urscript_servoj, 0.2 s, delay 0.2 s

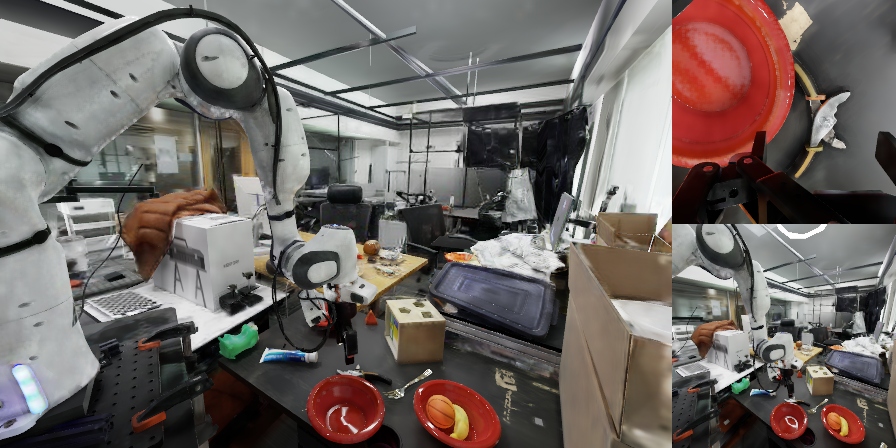R joints -6 47 0 -120 -4 173 16, 551 -58 98, 5 -1 -100, 33 94 1, 80. Camera 169 -563 574, 56 80 -20, 82 -57 0
servoj([-0.1100, 0.8288, -0.0071, -2.0985, -0.0727, 3.0107, 0.2781])
rq_move(22)

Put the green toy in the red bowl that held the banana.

servoj([0.1643, 0.7014, -0.0221, -2.3663, -0.1076, 3.1257, 0.2995])
rq_move(24)
